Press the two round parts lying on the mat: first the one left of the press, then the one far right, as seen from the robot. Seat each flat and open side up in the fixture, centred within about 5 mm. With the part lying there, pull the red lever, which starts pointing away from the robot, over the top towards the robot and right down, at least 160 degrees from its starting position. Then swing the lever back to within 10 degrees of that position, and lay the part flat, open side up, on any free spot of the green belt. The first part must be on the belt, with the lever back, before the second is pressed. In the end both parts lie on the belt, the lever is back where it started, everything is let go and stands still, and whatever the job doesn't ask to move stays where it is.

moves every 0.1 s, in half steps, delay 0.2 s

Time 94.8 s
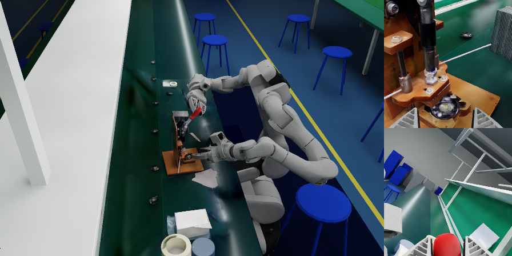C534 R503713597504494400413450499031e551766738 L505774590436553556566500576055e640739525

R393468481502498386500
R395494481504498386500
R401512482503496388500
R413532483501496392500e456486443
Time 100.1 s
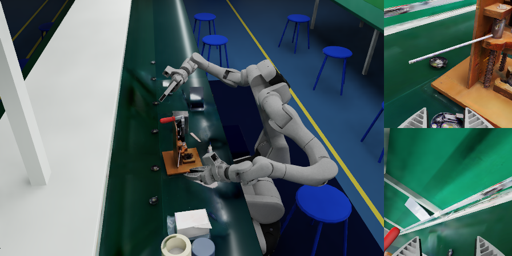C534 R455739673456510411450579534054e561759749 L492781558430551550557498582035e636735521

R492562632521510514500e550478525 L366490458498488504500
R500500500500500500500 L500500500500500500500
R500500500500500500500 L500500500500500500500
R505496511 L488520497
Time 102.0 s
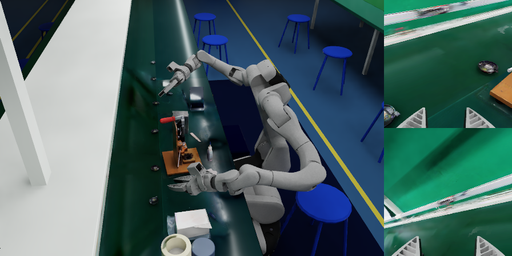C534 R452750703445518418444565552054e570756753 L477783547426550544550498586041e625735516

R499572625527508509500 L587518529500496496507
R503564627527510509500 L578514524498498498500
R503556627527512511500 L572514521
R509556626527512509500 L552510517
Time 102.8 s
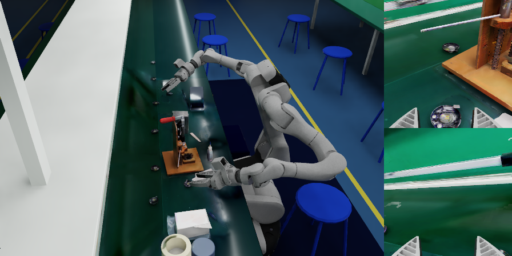C534 R452769753430535437446531578054e584749759 L501785555425551542548500588055e649735531

R544560623530522503500 L504504500
R542554603526520503500e559500494 L502504500
R537548586522516502500e553498495
R528534557514510499500
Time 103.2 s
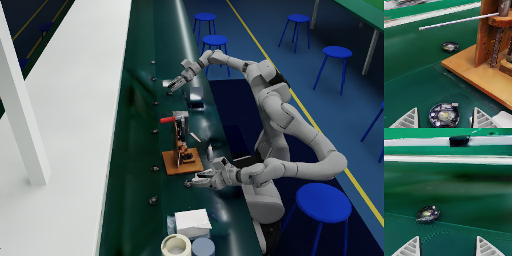C534 R459780778422545457457511590054e593749758 L502785555425551542548500588055e650735531

R518522538508508501500
R510510521504504500500
R505504507
hold
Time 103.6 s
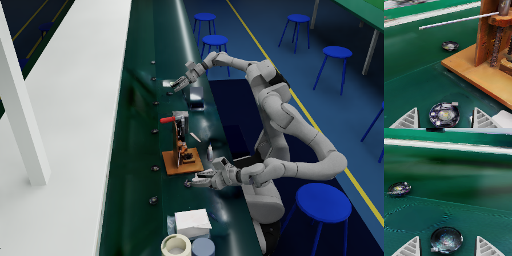C534 R464785789419547467463502593054e599749757 L502785555425551541548500588055e650735531

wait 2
L492506503
L483512508
L467518511
L456524514
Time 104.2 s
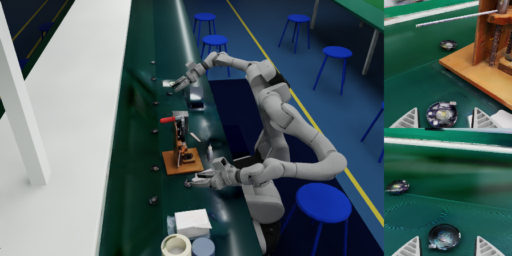C534 R464786789419548467463502593054e600749757 L501786556425552542549500587055e649735530

L463524510
L473522505
L484516502
L488510499
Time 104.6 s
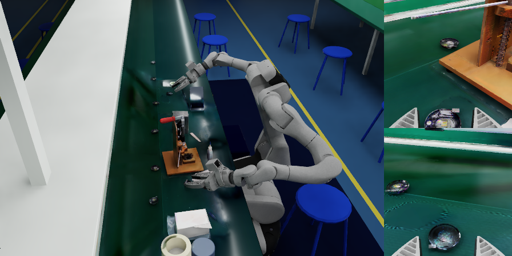C534 R464786789419548467463502593054e600749757 L495792559425552542549499587055e644738527

L492504497498498502496
L494500495
L498498498500498500481
L498498498500498500484
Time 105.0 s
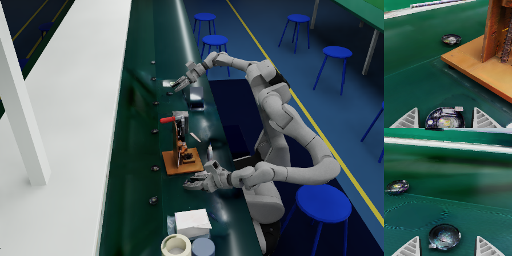C534 R464786789419548467463502593054e600749757 L493794560425552541548500588053e642739527

L498498498500498500494
L500498498502500500495
L500500500502500500495
L498498500500500500495
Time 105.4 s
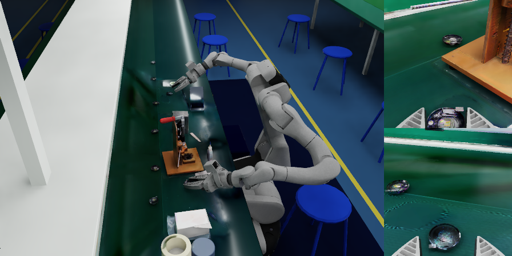C534 R464786789419548467463502593054e600749757 L493794560425552541548501588040e642739527

L498498500500500500505
hold
hold
hold
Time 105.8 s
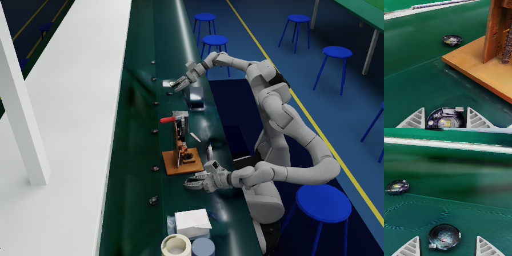C534 R464786789419548467463502593054e600749757 L493794560425552541548500588040e642739526

L500484500
L500468500
L483452490
L464442476
L425460450500500504500
L395484431502502504500
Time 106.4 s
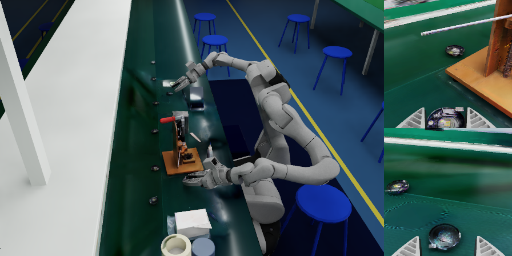C534 R464786789419548467463502593055e600749757 L491786558425551541548500588040e639738524

L372488433502500504500
L363482444
L362480478496496504500
L361476502494492503500
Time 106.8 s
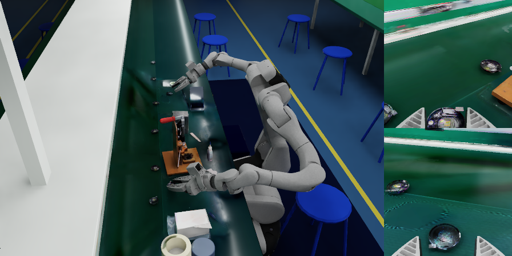C534 R464786789419548467463502593055e600749757 L471785547425551542548497588040e620737515

L386478514494494501500e398460479
L408480513494494501500e417468487
L441500506496496504500
L468514501
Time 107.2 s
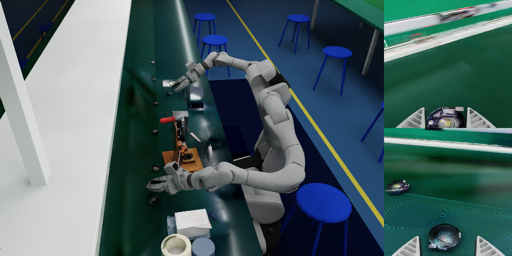C534 R464786789419548467463502593055e600749757 L449786549424553539544498590040e599732510

L486526497
L492526497
L496522498e499524506
L498516498e502524504
